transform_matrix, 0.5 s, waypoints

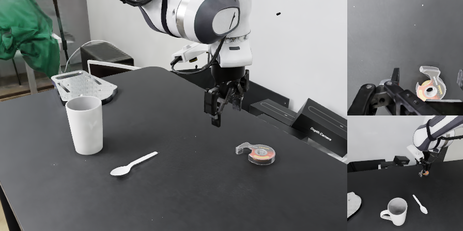R 745 206 98, 9 4 -100, 98 20 9, 82. Camera 168 -336 521, 54 70 -47, 79 -61 0
matrix: -0.201 0.976 0.085 0.745 0.979 0.198 0.037 0.206 0.019 0.091 -0.996 0.098; gripper: 0.082

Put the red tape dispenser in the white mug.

matrix: -0.167 0.979 0.118 0.776 0.986 0.166 0.020 0.185 0.000 0.120 -0.993 0.068
